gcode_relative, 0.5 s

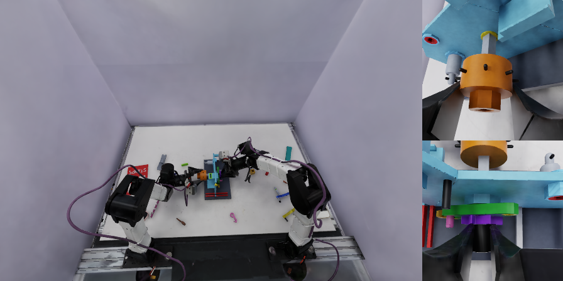R 342 -32 83, -3 85 -53, 100 1 -4, 20. L 341 80 74, 19 -96 -20, -72 0 -70, 54. Camera -55 41 878, 62 -2 -79, -4 -100 0

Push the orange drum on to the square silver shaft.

T1 G91 G1 X0.0 Y0.0 Z0.0 A-0.1 B0.0 C0.2 S6.9
T2 G91 G1 X-0.2 Y-12.3 Z0.0 A0.1 B0.1 C0.1 S41.6
